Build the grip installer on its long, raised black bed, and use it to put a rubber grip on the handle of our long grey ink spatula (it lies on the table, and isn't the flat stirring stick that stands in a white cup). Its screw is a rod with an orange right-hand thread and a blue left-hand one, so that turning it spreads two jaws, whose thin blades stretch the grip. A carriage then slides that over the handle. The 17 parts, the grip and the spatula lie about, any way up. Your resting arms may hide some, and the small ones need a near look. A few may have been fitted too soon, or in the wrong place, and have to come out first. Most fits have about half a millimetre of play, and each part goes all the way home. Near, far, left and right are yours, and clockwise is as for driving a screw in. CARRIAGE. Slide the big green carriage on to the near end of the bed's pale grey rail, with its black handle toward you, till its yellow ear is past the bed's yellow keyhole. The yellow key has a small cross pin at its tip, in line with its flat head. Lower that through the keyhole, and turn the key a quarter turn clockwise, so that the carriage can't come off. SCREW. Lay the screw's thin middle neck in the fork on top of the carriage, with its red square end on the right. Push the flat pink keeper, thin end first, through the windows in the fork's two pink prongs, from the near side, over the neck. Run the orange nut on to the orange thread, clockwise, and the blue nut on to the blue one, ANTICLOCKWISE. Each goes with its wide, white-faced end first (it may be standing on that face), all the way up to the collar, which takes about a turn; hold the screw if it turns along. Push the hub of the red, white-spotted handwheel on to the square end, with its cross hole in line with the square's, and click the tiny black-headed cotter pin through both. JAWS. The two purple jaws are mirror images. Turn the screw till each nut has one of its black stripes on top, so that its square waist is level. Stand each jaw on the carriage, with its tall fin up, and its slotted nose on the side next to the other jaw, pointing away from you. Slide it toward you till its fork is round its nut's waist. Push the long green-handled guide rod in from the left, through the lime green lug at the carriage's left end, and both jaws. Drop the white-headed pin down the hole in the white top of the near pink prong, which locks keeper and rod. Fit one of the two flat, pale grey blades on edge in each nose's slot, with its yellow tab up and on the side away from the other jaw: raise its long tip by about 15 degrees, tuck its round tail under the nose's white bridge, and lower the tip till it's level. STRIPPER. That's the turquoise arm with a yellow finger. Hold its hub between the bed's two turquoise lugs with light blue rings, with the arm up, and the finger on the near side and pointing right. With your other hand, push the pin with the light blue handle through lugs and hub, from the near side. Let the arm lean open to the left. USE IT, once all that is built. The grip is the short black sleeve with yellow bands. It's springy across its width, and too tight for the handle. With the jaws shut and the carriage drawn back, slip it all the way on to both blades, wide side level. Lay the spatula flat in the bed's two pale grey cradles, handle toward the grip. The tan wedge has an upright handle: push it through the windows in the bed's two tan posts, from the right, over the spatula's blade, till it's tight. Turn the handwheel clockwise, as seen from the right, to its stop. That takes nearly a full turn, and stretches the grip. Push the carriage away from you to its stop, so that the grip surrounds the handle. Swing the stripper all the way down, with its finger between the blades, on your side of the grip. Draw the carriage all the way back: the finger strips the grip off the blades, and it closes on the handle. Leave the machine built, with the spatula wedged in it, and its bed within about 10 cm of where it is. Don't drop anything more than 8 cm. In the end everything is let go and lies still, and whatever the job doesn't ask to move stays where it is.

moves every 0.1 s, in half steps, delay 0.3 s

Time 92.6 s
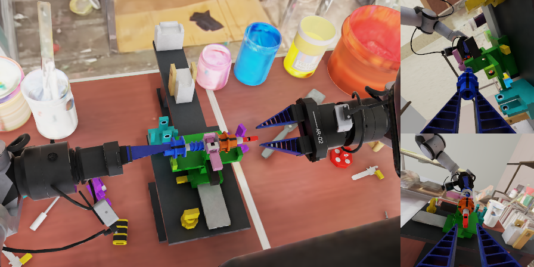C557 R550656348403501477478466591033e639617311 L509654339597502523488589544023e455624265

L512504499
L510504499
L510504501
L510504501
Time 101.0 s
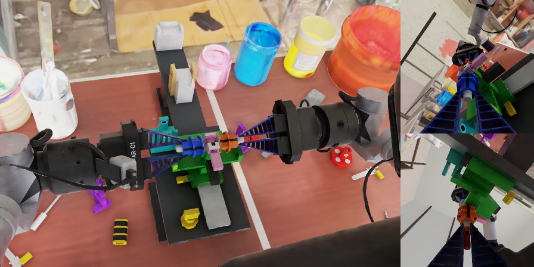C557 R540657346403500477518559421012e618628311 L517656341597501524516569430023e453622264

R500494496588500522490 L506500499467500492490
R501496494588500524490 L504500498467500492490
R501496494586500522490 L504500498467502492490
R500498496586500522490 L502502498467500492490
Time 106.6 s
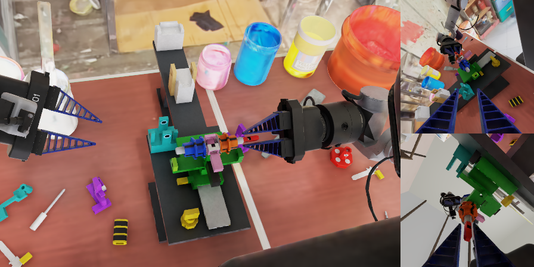C557 R543656346403498477517563424022e619626312 L481631330591542505479556420033e434587263

R551506512521472458500
R537508508526462443500
R533504508533458441500
R538506506534456443500
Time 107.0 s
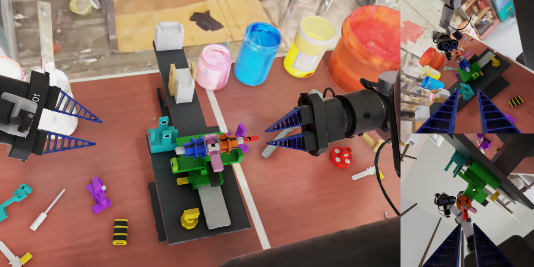C557 R555657348406512469531564430022e620619319 L481631330591542505479556420033e434587263

R540508506536458444500
R539506508538458444500e509428529
R543506509540458446500e511428525
R547508507542458444500
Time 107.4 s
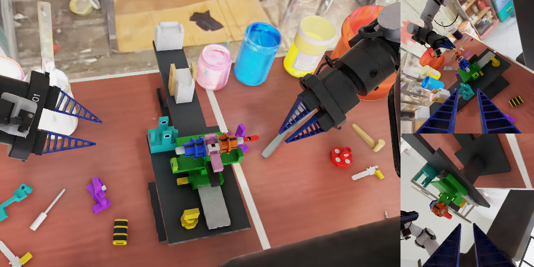C557 R562658350428552453569556455022e623607326 L481631330591542505479556420033e434587263

R547508509548458449500
R545504509549458453500
R551502510553460458500
R553502512556460462500e535448496
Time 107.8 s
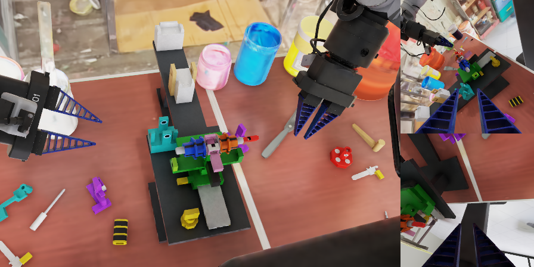C557 R573660353476589462597524497022e625592331 L481631330591542505479556420033e434587263

R563502513562468469500e552446486
R573502512567474473500
R585520511568492483500
R593538510569508493500
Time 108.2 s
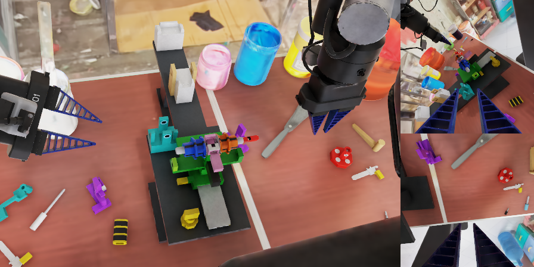C557 R585660357512599501596488524022e631584330 L481631330591542505479556420033e434587263

R584580501561524509500
R561616491554532522500
R558632488552530526500
R553638490553524528500
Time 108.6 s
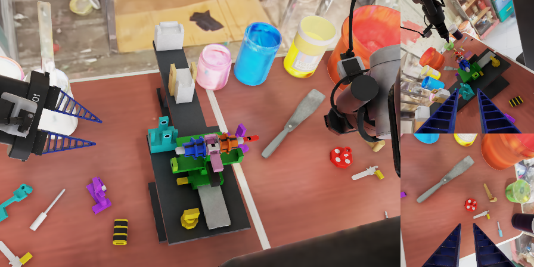C557 R602662363523585547593467514022e644581324 L481631330591542505479556420033e434587263

R553630492554506520500
R551622490553492512500e491616419
R546602487544490503500e476602427
R542584488534492498500
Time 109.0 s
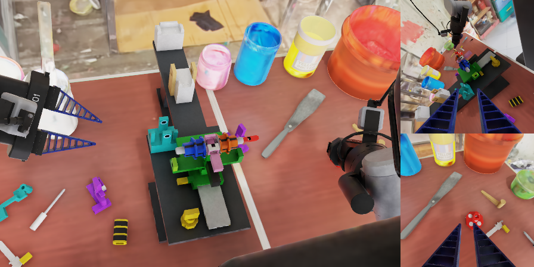C557 R612684366522562575598487482022e649600314 L481631330591542505479556420033e434587263

R526552497524496499500
R521534494516500498500
R508516497508500499500
R503510494
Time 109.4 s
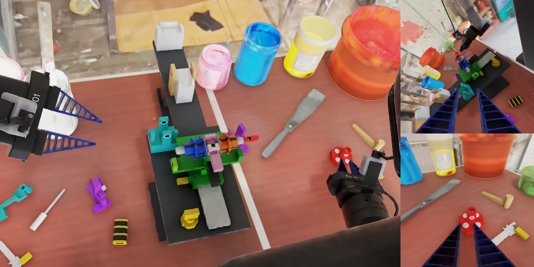C557 R620705366514531594599500486022e644622299 L481631330591542505479556420033e434587263

R498504496
R496504496
R496504496
R496504496
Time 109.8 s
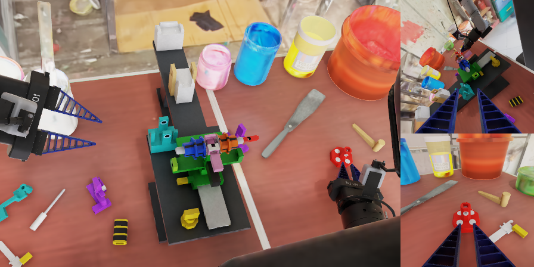C557 R623708366514526596599499486022e640627297 L481631330591542505479556420033e434587263

R496502496
R498502498
hold
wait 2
R503504512500498500519
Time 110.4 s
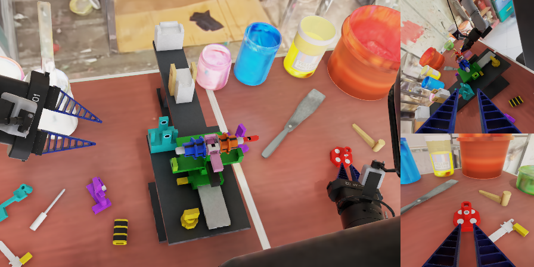C557 R622708366514526595599500486022e640627297 L481631330591542505479556420033e434587263

R503506526502498500519
R504504537502498500511
R502506538
R504504533
R503504526
